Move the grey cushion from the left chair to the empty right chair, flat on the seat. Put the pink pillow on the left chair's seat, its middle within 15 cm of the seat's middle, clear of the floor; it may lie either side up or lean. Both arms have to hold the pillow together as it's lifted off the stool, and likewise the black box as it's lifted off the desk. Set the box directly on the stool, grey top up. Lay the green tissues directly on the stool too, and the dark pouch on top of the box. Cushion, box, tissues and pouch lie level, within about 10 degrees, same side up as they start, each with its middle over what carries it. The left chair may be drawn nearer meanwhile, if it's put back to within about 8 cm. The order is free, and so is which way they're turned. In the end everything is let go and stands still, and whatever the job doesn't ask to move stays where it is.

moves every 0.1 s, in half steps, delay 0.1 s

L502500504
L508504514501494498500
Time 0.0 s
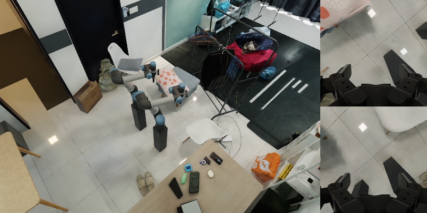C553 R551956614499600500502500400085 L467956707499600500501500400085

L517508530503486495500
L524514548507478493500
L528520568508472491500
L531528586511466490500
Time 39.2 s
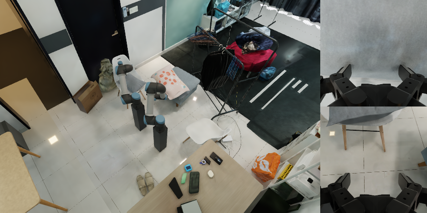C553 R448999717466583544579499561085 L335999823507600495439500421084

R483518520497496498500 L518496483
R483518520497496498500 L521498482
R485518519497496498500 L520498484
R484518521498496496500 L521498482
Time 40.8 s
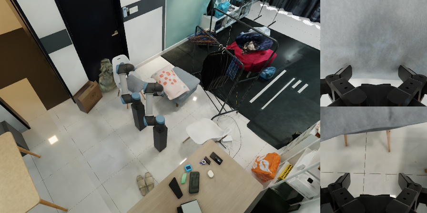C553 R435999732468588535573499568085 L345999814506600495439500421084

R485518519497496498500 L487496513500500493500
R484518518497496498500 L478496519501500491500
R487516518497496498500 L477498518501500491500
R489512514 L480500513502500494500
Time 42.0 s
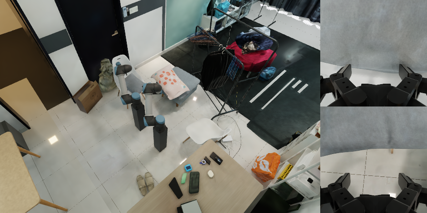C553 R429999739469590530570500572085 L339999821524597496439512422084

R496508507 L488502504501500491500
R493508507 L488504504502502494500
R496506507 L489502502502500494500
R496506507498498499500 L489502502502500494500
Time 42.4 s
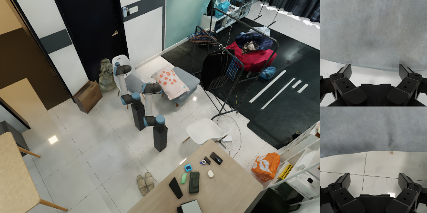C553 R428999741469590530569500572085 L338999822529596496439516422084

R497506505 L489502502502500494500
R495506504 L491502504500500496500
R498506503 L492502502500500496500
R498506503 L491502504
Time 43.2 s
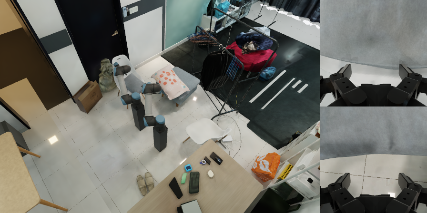C553 R426999742469591529568500573085 L337999823534594497440519423084

R497506505 L492500502502500494500
R497504505 L492502502
R498504503498498499500 L492502502
R498504503 L490502501502500497500
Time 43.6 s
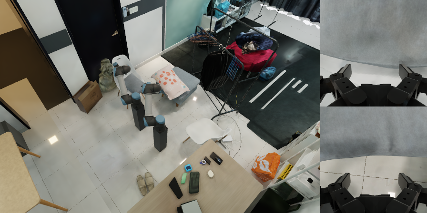C553 R426999743470591528568500573085 L337999823537593497440521423084

R498506503 L490502501
R499504502 L490502501
L493500500
L494500498
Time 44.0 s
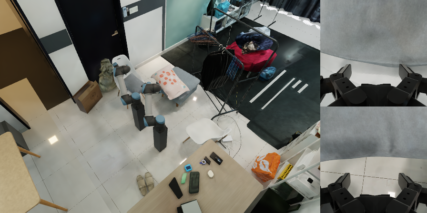C553 R425999743470591527567500574085 L336999824538592498440523423084

L494500498
L494500498
L496500500
hold
hold
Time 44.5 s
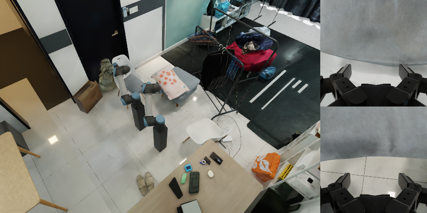C553 R426999743470591527567500574085 L336999824538592498440523423084

hold
R498510506 L499512502
R496518510 L500524504
R496526514 L500532507
R495524511 L501532510
R496524514 L501530510
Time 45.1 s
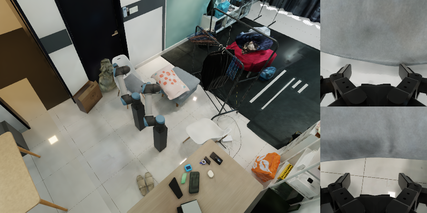C553 R425999745470591527568500574085 L336999824538592498440523423084

R494524513 L501530510
R494524513 L504530509
R495522511 L504528509
R496520510 L505526508
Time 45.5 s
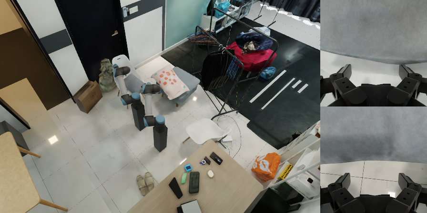C553 R424999747470591527568500574085 L335999826538592498440523423084

R496520510 L505522508
R497518508 L505520508
R497512508 L505516508
R493508507 L511512502
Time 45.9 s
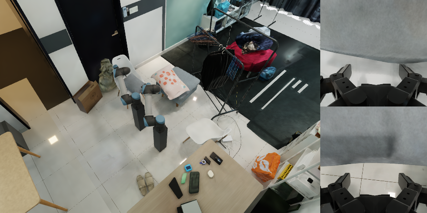C553 R424999749470591527568500574085 L335999826538592498440523423084

R490506508 L514508497
R490506508 L516506494
R490504508 L515502495
R491504506 L514500497
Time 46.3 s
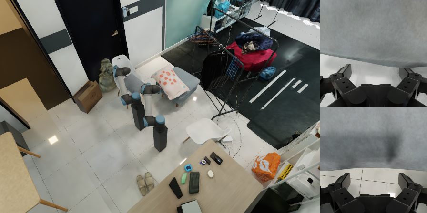C553 R423999750470591527568500574085 L336999825538592498440523423084

R492502505 L513496499
R495502504 L513496499
R494500506 L513494499
R492502505 L513494499
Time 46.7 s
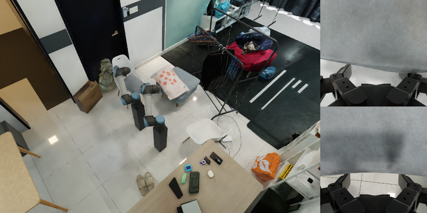C553 R421999751470591527568500574085 L337999824538592498440523423084

R492502505 L510494499
R493502503 L510494499
R495500504 L510494499
R495500504 L512492500
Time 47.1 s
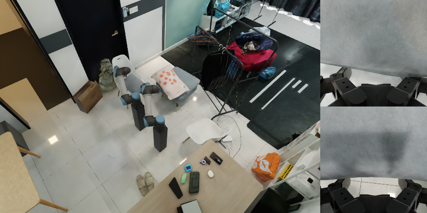C553 R420999752470591527568500574085 L338999823538592498440523423084

R496502502 L509492501
R496502502 L509494501
R496502502 L509494501
R493502503 L510494499
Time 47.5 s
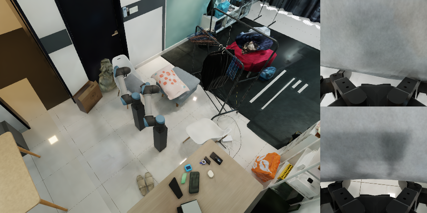C553 R420999753470591527568500574085 L339999823538592498440523423084

R494502501 L510492499
R494502501 L510494499
R494500501 L512494500
R493500503 L512494500
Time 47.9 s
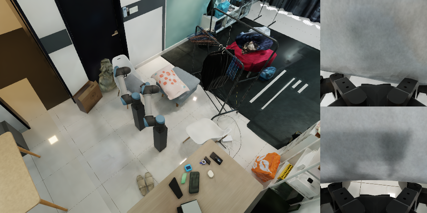C553 R419999753470591527568500574085 L339999822538592498440523423084

R493500503 L512494500
R493500503 L509494501
R494500501 L509496501
R494500501 L509496501
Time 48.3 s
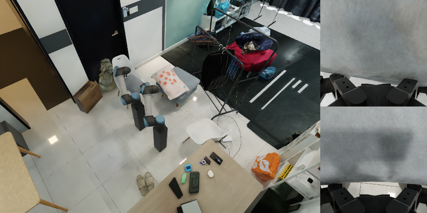C553 R419999754470592527568500574085 L340999822538593498440523423084

R494498501 L509496501
R494498501 L509496501
R496498500 L510496499
R494498501 L510496499
R494498501 L510496499
R494498501 L509498501
R496498500 L509498501
R496498500 L509498501
R494498501 L510498499
R494498501 L510498499
R496492500 L512494500
R496488500 L512492500497500498500
R497476501500498500500 L513484499
R499466502499498497500 L513478501
R501456503 L513474501498500496500
R501454503 L515472502
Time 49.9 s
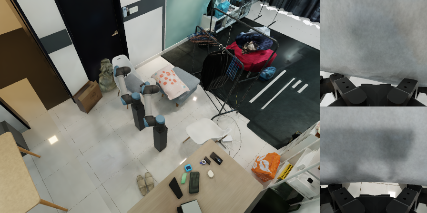C553 R420999753471592526567501574085 L340999822539592497441523423084

R500454504500498500500 L513470501
R500454504 L513470501
R501454506499500497500 L514472500497500498500
R501452506 L514472500
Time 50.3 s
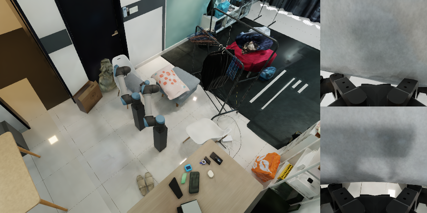C553 R420999753472593524567501574085 L341999822540592497441523422084

R501452506 L516472501498500496500
R501452506502498501500 L515470502
R501452506500498500500 L516470501498502496500
R502452504 L514470500
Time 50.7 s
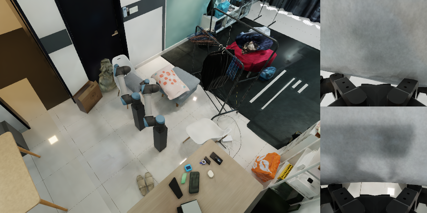C553 R421999753473593523567501574085 L342999822541591496442523422084

R501452506501500498500 L516472501498502496500
R501452506 L515470502
R501464506 L515478502
R497476505 L511486502
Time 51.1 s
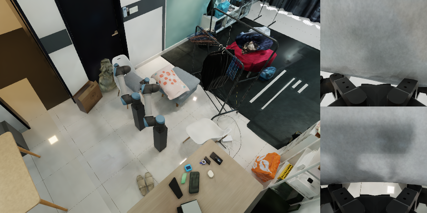C553 R422999753474594523568501574085 L343999822542590495442523422084

R497486505 L511494502
R497486505 L511494502
R497486505 L511494502
R497486505 L511494502
R497486505 L511494502
R497486505 L511494502
R497486505 L511494502
R497486505 L511494502
R497486505 L511494502
R497486505 L511494502
R497486505 L511494502
R497486505 L511494502
R497486505 L511494502
R497486505 L511494502
R497486505 L511494502
R497486505 L511494502
R502482504 L517490506
R508478503500502500500 L523488508498502499500
R515472502 L533482511
R517470504500504500500 L537480512498504499500
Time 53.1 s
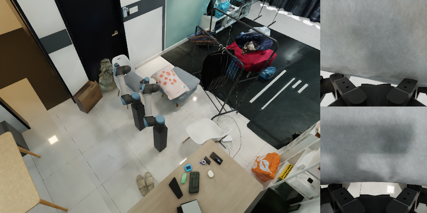C553 R423999753475594522568501573085 L344999822542590494441522422084

R518470505 L539478513498504499500
R514474504 L531484510
R514474504503502499500 L531482510499504497500
R514472504503504499500 L533480511
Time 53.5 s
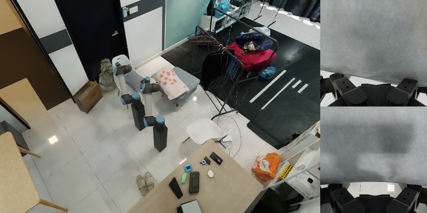C553 R426999753475594522569501572085 L349999824543590492440522423084

R517470504 L539478513501506498500
R517470504502504501500 L539478513
R518472502 L540480511498506499500
R517474504502504501500 L537480509
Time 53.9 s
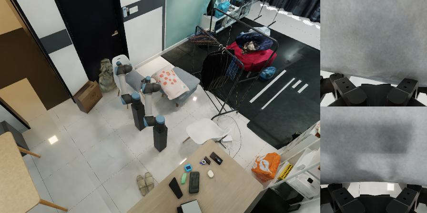C553 R429999753477594523571501571085 L354999826543590492438522425084

R517474504 L537482509498506499500
R517472504502504501500 L537482509
R518470502500504500500 L540482511500506500500
R518470502500506500500 L540480511
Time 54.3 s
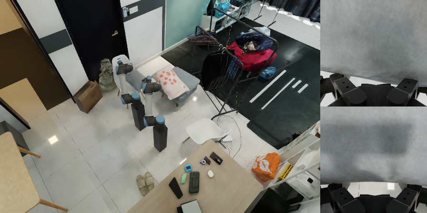C553 R432999753477595523572501569085 L359999827543590490436522426084

R518472502 L541480510499506497500
R519472503503504499500 L540478509
R519472503 L540480509499506497500
R519470503503504499500 L539480510
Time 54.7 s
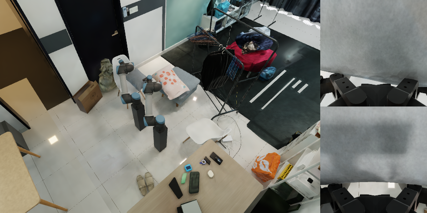C553 R435999752478595523574501567085 L364999828543589488435522427084

R512476503 L531484508
R513476501502504501500 L532484506500504500500
R514478500 L535484505
R520474498502504501500 L542480505498506499500
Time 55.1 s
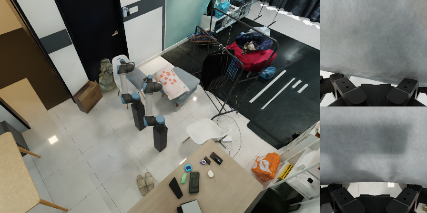C553 R438999752479595524576500565085 L368999830543589488433522429084

R520474498 L542480505
R521474497500504500500 L542482505498506499500
R521474497500504500500 L542482505
R521474497 L542482505500506500500
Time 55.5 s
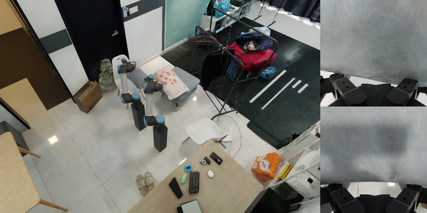C553 R442999751480595523577501564085 L374999830543589486432522430084

R520474498503504499500 L542480505
R514480500 L531484503
R514480497502504501500 L531486500499504497500
R518480495 L534486498
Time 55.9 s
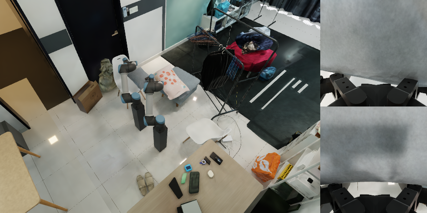C553 R445999750481595524578500562085 L379999831542589485430522432084

R521478492502504501500 L543486496
R523480493 L543484496500504500500
R523478493503504499500 L543486496
R523478493 L543484496500506500500
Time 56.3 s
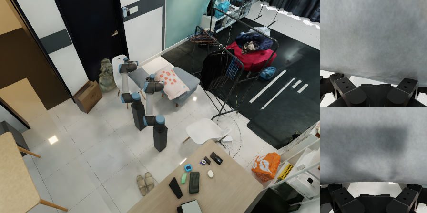C553 R448999748481595524580501560085 L384999830543589484429522433084

R523478493502504501500 L543486496
R523478493502504501500 L543484496498506499500
R517480496 L533488497
R514482492 L532490494
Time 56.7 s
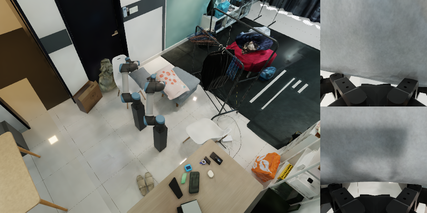C553 R453999746482595524581501558085 L390999830542589482427521435084

R517484492503502499500 L533490493
R522484488 L541488491500504500500
R524484489503504499500 L541488491
R525484487 L542490489
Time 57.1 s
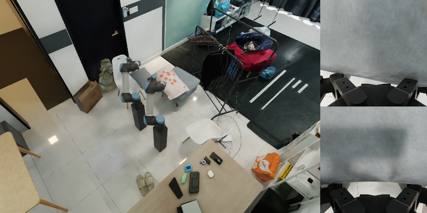C553 R456999744483596524582500557085 L395999829542589481426521436084

R525482487502504501500 L541490488501504498500
R523482486 L541490488
R522482488502504501500 L541488488499504497500
R516486494 L531490492
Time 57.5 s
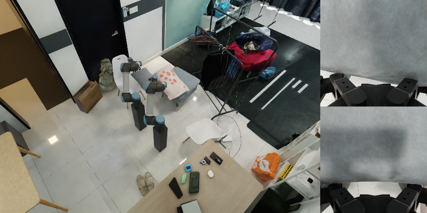C553 R459999741483596524583501556085 L400999827542589481425522437084

R517486492 L530492490500504500500
R517488487 L532494487
R522488483503502499500 L540494482
R522488483 L540492482498502499500
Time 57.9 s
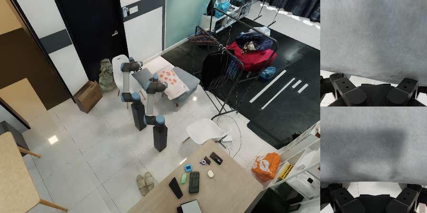C553 R463999738483596524584501555085 L404999825542589480424522438084

R524488484503504499500 L540492482
R522486483 L540492482498504499500
R524488484 L540494482
R522488483502502501500 L540494482500504500500
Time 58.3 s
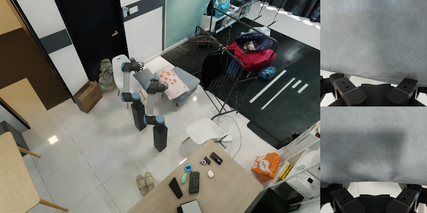C553 R466999735484596524585501553085 L410999822542588479424522439084

R516488489 L529494488
R515488491 L529492488
R517488487503502499500 L530494486500504500500
R522490483 L538494481
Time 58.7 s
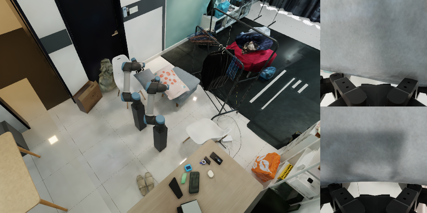C553 R470999732484596524585501552085 L414999820541589479423521440084

R522488483503504499500 L538494481
R522490483 L538494481499502497500
R522488483 L538494481
R522490483502502501500 L540494482498504499500
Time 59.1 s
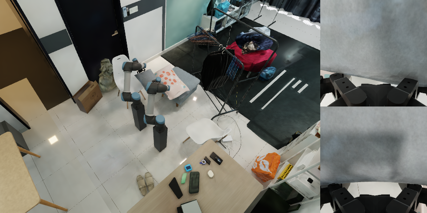C553 R473999728485596524586501551085 L419999817541588478422522441084

R524488484 L538492481
R516490489 L530494486
R516488489504502500500 L529494485500502500500
R517490487 L531494484
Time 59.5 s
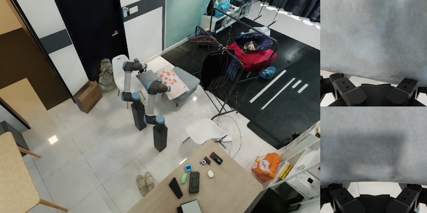C553 R477999725485596524587501550085 L424999815541588477421521442084

R522490483 L538494481501504498500
R522490483503502499500 L538494481
R522488483 L538494481500504500500
R522488483503504499500 L538494481
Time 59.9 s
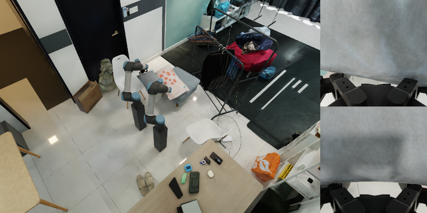C553 R480999722485596525587501549085 L429999812541588477420522443084

R522490483 L538494481500504500500
R522490483 L538494481
R516490489 L529494485
R516490489502502501500 L529494485498502499500
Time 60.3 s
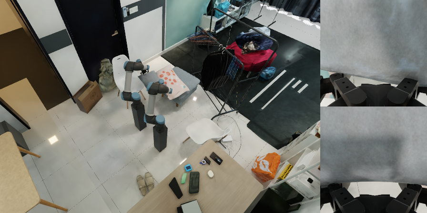C553 R484999718486596525588500547085 L434999810540588476420522445084

R517490487 L530494483
R522490483502504501500 L536494480498504499500
R522490483 L536494480
R522490483 L538494481
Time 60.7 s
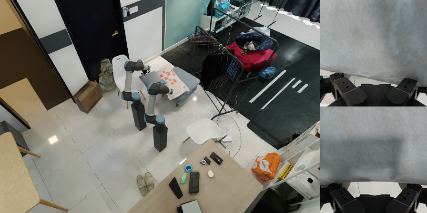C553 R487999715486596525589501546085 L438999807540588475419521446084

R522490483503502499500 L538494481500504500500
R522490483 L538494481
R522492483 L536494480
R518492490503502499500 L527494484
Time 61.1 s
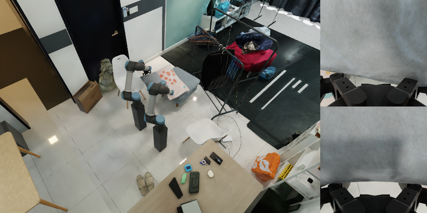C553 R491999711487596525589501545085 L444999804539588474418521447084

R516492489 L529494485501502498500
R517490487503504499500 L531494484
R523490482 L537494479500504500500
R522490483 L536494480
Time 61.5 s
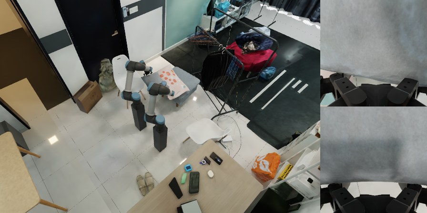C553 R494999708487596526590500543085 L448999802539588474418522448084

R524492484502502501500 L536494480498504499500
R522492483 L536496480
R522492483 L537494479499504497500
R521490482501502498500 L537494479
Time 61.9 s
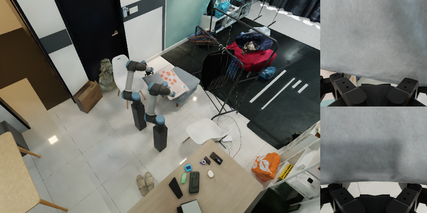C553 R498999705487596525591501542085 L453999799539588473417522449084

R516490489 L527494484
R516492489 L527496484500502500500
R517492487502502501500 L530494483
R522492483 L537494479500504500500
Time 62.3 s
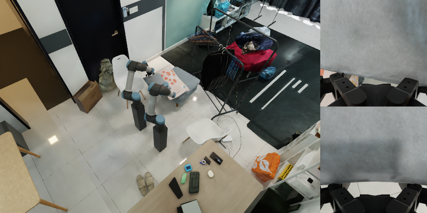C553 R501999702488596525591501541085 L457999797539588473416522450084

R522492483503504499500 L537494479
R523492482 L537496479
R522492481 L537494479498504499500
R522490483 L537494479
